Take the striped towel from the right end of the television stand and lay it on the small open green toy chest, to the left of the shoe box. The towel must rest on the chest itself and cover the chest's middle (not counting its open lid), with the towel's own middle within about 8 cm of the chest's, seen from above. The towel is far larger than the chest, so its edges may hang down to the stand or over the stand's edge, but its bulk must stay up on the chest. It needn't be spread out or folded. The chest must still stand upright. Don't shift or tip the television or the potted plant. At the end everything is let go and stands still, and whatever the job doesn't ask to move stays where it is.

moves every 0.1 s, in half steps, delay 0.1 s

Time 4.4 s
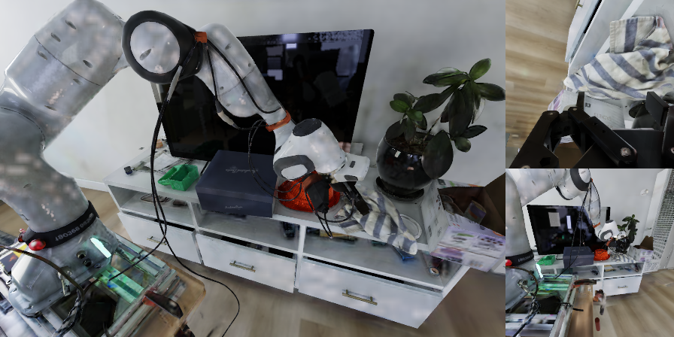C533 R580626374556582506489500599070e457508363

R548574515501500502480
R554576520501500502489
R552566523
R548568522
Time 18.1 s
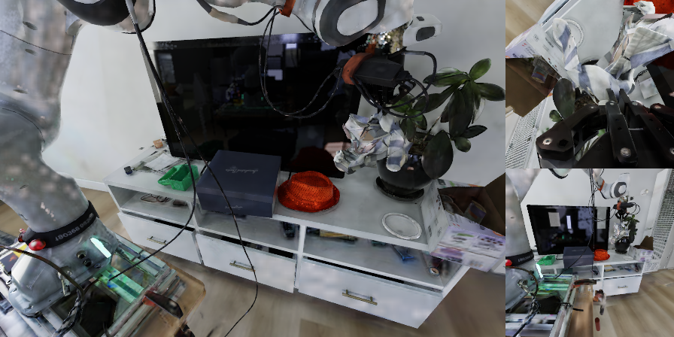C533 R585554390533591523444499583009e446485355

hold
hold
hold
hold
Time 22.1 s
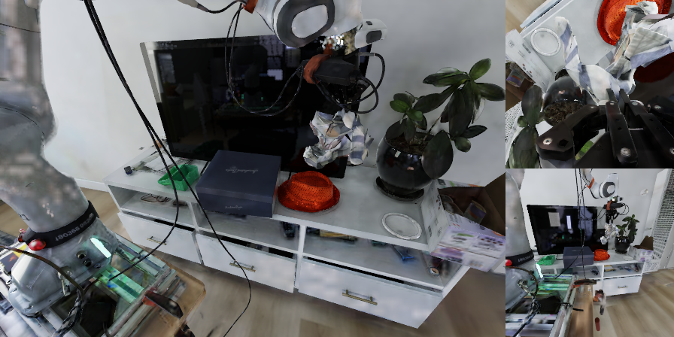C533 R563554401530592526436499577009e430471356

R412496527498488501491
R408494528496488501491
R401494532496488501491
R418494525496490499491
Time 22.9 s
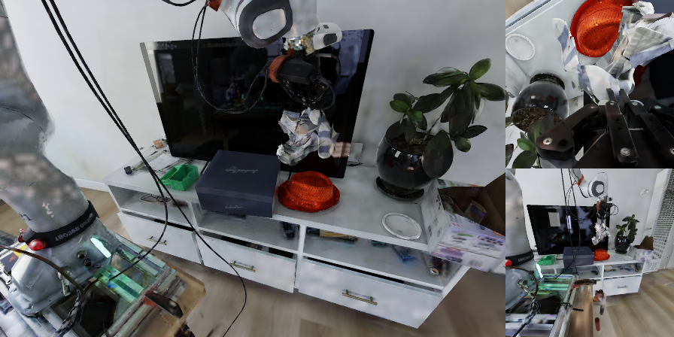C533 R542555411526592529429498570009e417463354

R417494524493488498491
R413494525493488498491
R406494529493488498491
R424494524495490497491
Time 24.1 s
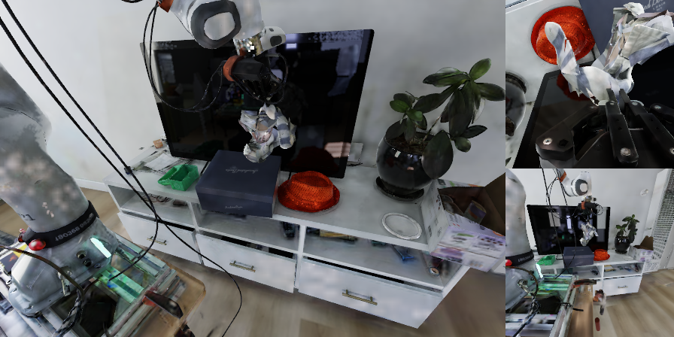C533 R507555426520593531418498557009e398456349

R424494524495494497491
R422494524495494497491
R413494529495492497491
R430494524495494497491
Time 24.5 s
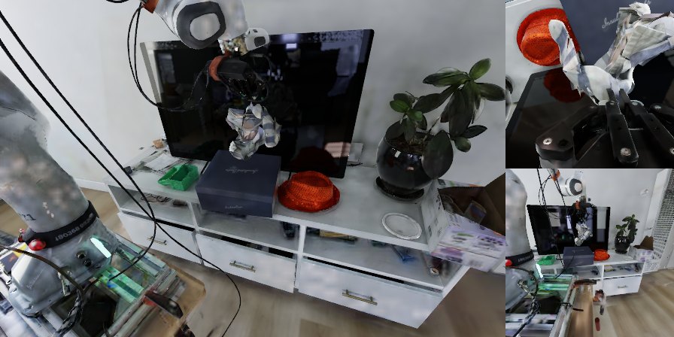C533 R496555431518593531415498553009e393455348

R428492525495494497491
R424494524495492497491
R415494528495492497491
R429494522495494497491
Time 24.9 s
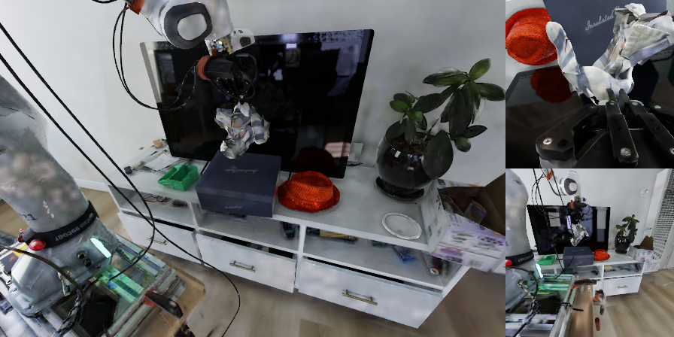C533 R485555436516594532413498548009e388454346

R427494523495494497491
R424494524495494497491
R415496528495492497491
R429496522495494497491
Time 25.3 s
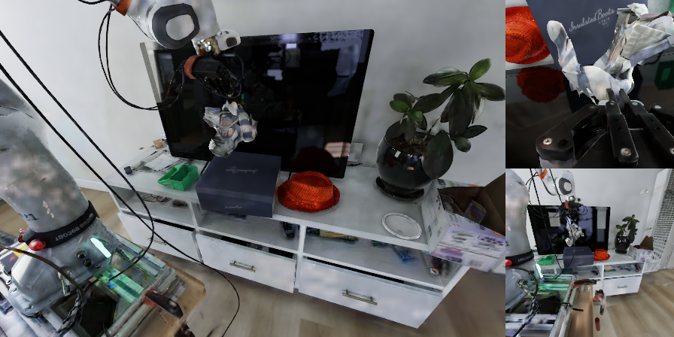C533 R474555441514594532410498544009e384454344

R427494523495494497491
R426494525495494497491
R415494530495492497491
R429496522496494499491
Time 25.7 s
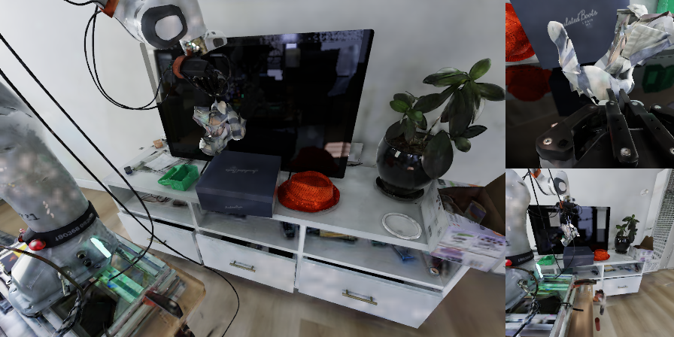C533 R463555446512594532408498540009e380454343

R427496523496494499491
R426496523494492500491
R415496528494492500491
R429496522494494500491
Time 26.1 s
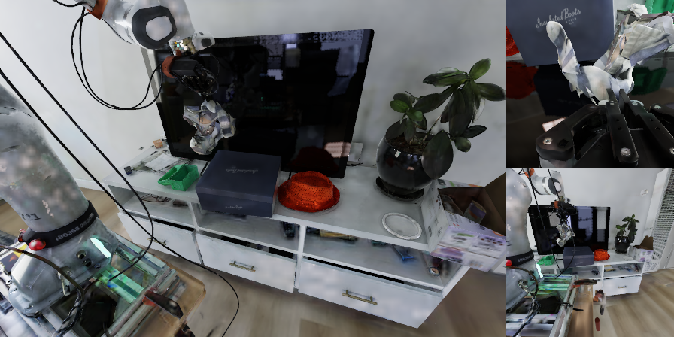C533 R453555451511594532406499535009e378454342

R425500521494494500491
R423504520494492500491
R412510525494492500491
R428508518494494500491
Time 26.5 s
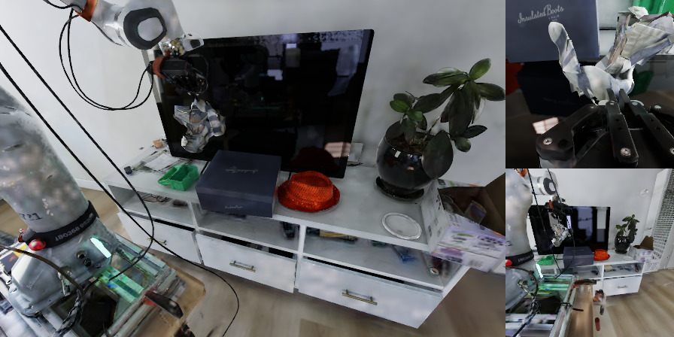C533 R443555455509594532405499531009e376454341

R429512520
R427518521498498499491
R420524525
R436522522
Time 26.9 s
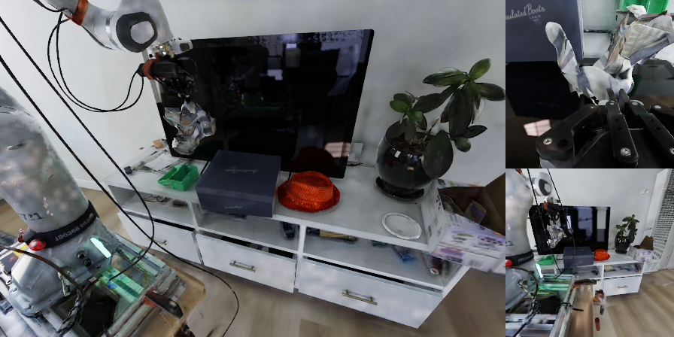C533 R431558459507595531404498527009e375454341

R434528525498498499491
R435532527
R426540533498496499491
R442534529
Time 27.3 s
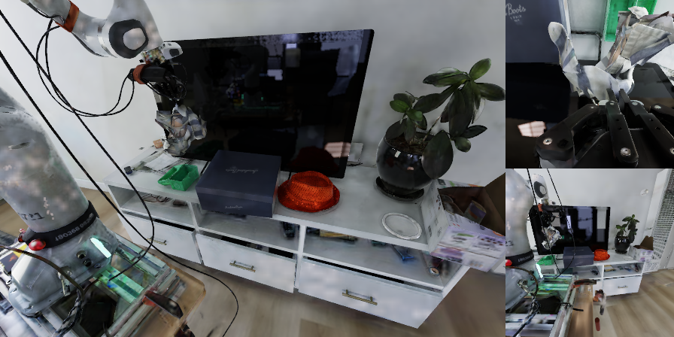C533 R420562462506595531403498525009e374454342

R438538530
R436540533499498496491
R427544537
R440536530499498496491
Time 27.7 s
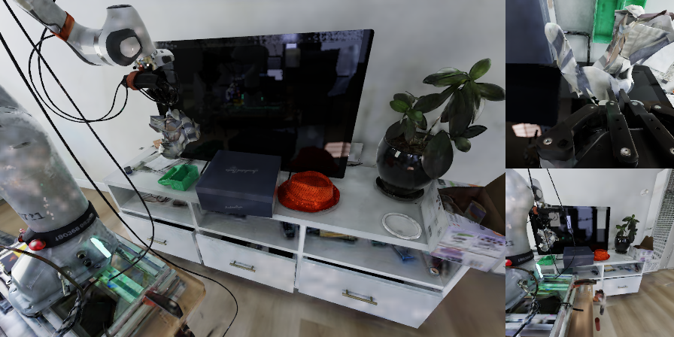C533 R411567466506595531403498523009e375455346

R442546529499496498491
R446554528
R447560527
R464576519
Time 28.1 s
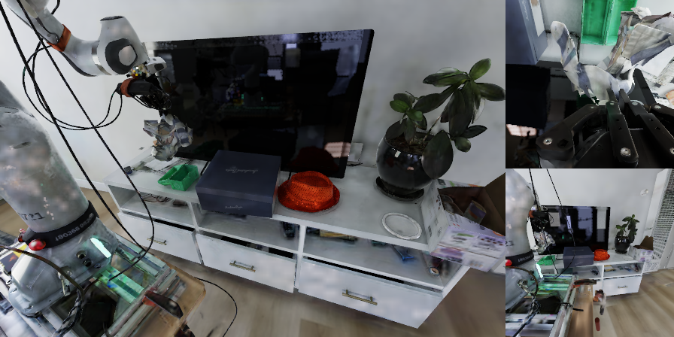C533 R401573469506595531402499521009e377455350

R484588511
R499584504
R518578489497500503491
R528570475493500504491
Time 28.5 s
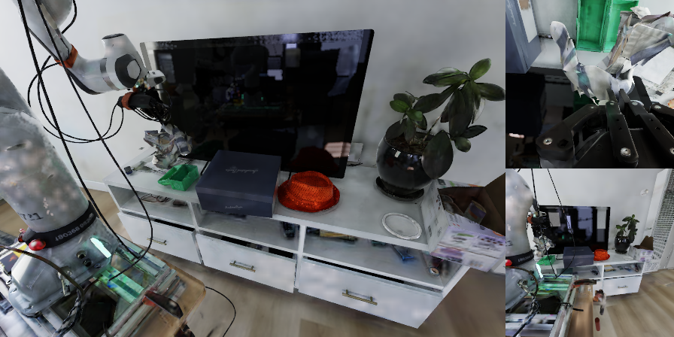C533 R399585469507595531402500521009e383456357

R532556472493500504491
R538552466492498502491
R544550458492496500491
R545546460492496500491
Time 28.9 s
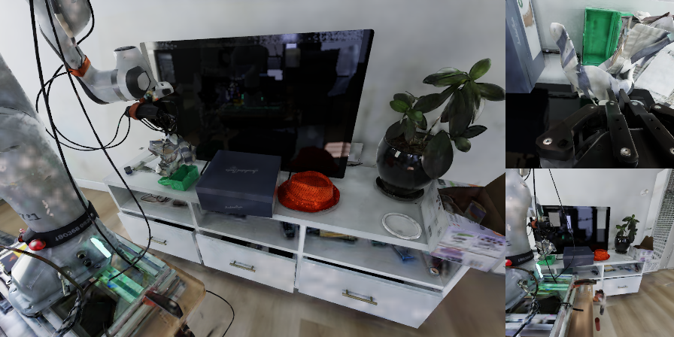C533 R404594464505596527403499522009e389457362

R544554458492496500491
R545560460490496501491
R538560464492494500491
R535568469490496503491
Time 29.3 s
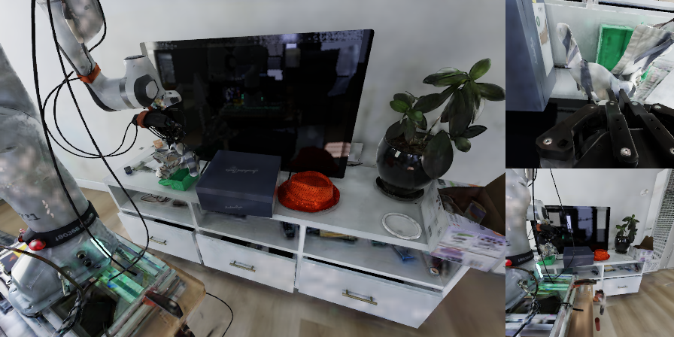C533 R412601456504598522402500522009e394459364

R530576473490498503491
R517560485493500504491
R509560495493500504491
R503556503495500504491
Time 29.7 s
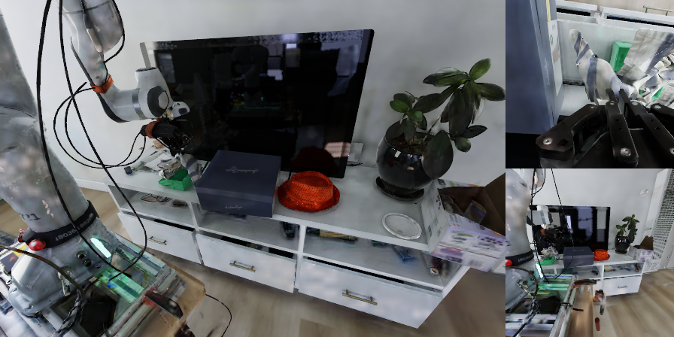C533 R417611450503599517402500520009e401461368

R505552509494500502491
R503542512
R504538513
R506532513498502501491
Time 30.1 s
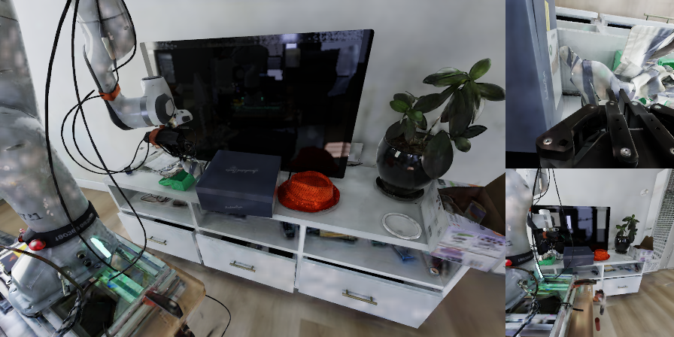C533 R418618448502599514402499520009e406465372

R506530513496502501491
R503528512
R504526513
R503524512
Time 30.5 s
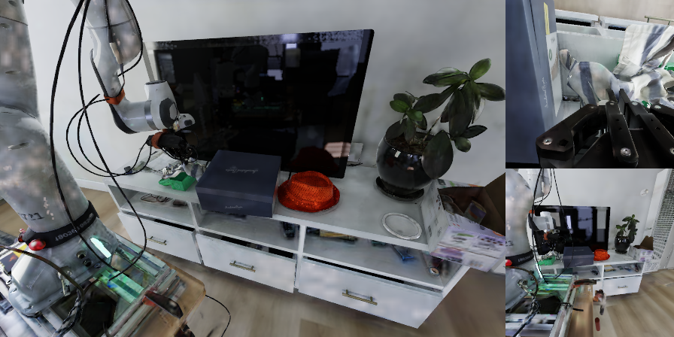C533 R418622448501599512402499521009e408467375

R503524512498500499491
R504520513
R502516514
R501510516
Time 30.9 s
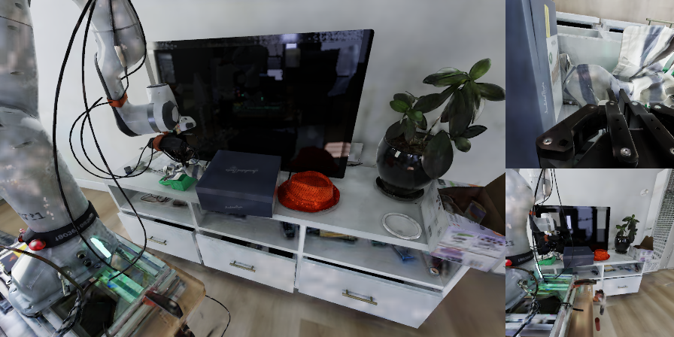C533 R419624447501599511402499520009e409468377

R500508515
R500506515
R500504515
R499504513
